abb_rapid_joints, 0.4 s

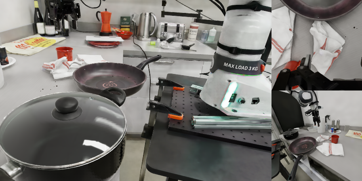R joints -10 25 -5 -107 1 134 -4, 623 -158 213, 2 -1 -100, 19 98 -1, 88. Camera 159 558 354, 18 -88 -45, -97 -24 7
MoveAbsJ [-9.5,24.7,-5.0,-107.4,1.1,134.3,-3.9], vmax, fine, tool0;
g_MoveTo 87.6;

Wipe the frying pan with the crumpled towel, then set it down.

MoveAbsJ [-11.5,33.7,-4.5,-98.8,2.4,133.3,-6.0], vmax, fine, tool0;
